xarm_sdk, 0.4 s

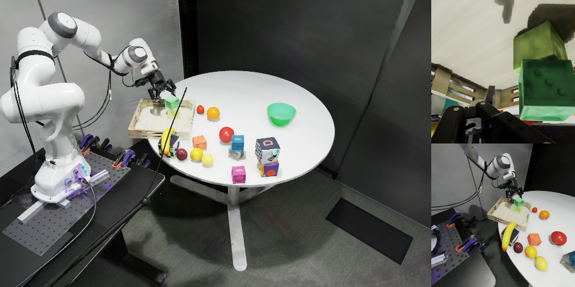R 609 -60 93, -19 -63 -75, 96 -27 -2, 88. Camera -551 -917 1039, 68 34 -65, 46 -89 1
arm.set_servo_cartesian([609.1, -59.7, 92.8, -178.8, 41.0, 75.0])
arm.set_gripper_position(850)

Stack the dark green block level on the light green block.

arm.set_servo_cartesian([617.0, -67.4, 87.8, -179.7, 41.8, 75.3])
